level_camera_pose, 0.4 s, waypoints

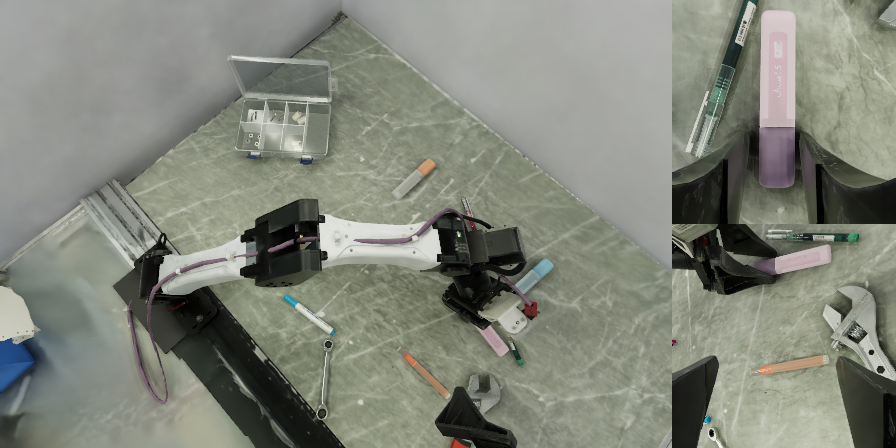R 211 606 -108, 50 48 72, 51 50 -70, 89. L 271 729 53, 46 65 -60, -79 -1 -61, 38. Camera 748, 0 95 31, 100 0 0
R553652223550548572551550430089 L568682263546565440421499439038

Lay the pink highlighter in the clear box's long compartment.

L568682264546565440421500439012
